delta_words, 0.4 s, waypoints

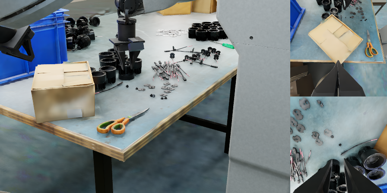R -61 355 1108, -1 100 -1, -94 -1 -35, 28. L -289 244 840, 34 77 54, 85 0 -53, 0. Camera 426, 0 39 92, 100 0 0

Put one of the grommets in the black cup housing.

R down 18 near 14 cw 2 tipright 1 open 1 L up 1 away 1 ccw 1
